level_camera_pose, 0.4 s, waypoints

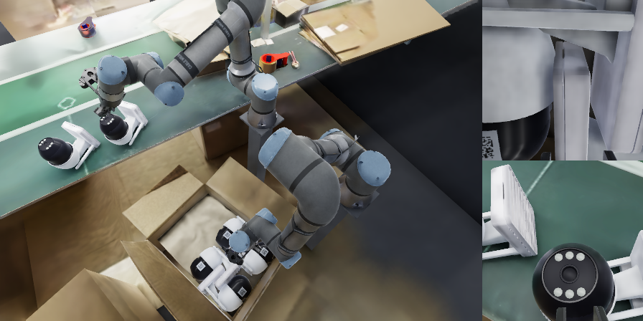R -509 744 695, -46 85 27, 50 0 87, 21. L 45 1234 321, 17 95 25, -77 -3 63, 38. Camera 995, 0 85 53, 100 0 0
R373686424454585527550500587021 L511809330517595525423497563038

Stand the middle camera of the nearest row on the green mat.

R373686424454585527550500587022 L512820330517595526423496563038
